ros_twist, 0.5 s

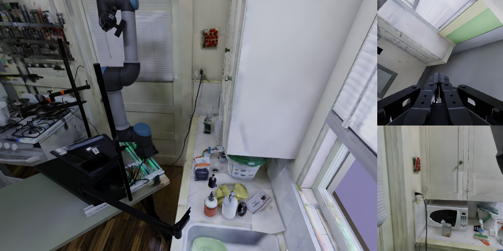R -81 -58 929, -20 -96 22, 64 4 77, 1. Camera -435 -1085 1055, 50 64 -58, 79 -62 0

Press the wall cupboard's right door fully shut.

twist: {linear: {x: 0.002, y: 0.003, z: -0.001}, angular: {x: 0.00, y: 0.01, z: 0.00}}
gripper: {position: 0.001}
